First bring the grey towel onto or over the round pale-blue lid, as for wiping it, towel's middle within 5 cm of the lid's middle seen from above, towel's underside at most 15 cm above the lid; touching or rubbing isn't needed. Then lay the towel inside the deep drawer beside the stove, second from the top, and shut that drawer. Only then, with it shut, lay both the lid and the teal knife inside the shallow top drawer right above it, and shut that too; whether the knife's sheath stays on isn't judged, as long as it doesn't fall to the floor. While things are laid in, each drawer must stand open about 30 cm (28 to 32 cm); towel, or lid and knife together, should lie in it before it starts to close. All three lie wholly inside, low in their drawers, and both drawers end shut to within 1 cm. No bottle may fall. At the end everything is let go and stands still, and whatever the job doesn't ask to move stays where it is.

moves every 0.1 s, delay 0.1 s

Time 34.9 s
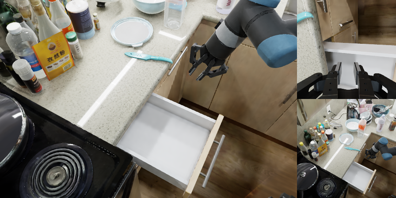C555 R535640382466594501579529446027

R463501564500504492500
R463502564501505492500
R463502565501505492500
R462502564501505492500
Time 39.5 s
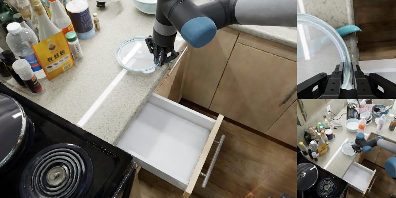C555 R511650393491599506580511441012

R516495425501495501490
R520496426501496501490
R522496428501496501490
R527497429501496501490
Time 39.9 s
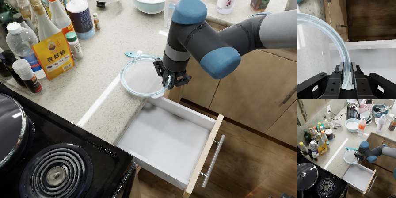C555 R519650366490599506583512445012

R529496430501495501490
R534498433501495502490
R535498434501495502490
R528516448501497501490
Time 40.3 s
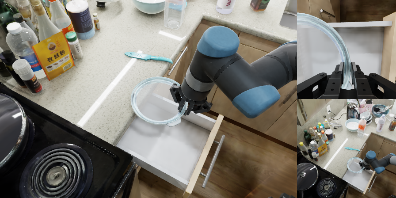C555 R531651341488599506586513450012

R520532463
R509548483
R504551493
R494552503
